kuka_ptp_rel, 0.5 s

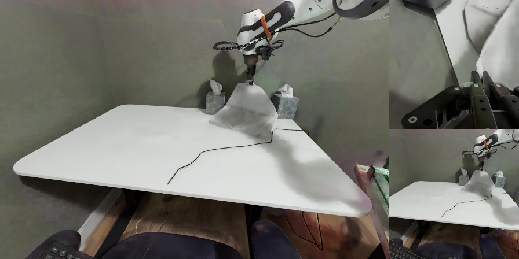R joints -36 51 -5 -58 -15 119 -35, 595 -565 217, -7 -34 -94, -4 94 -34, 9. Camera 351 456 390, 47 -77 -43, -85 -52 1

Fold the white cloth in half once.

PTP_REL {A1 -1.27, A2 5.45, A3 -0.82, A4 1.10, A5 -0.67, A6 6.93, A7 0.52}
GRIP(0.0)
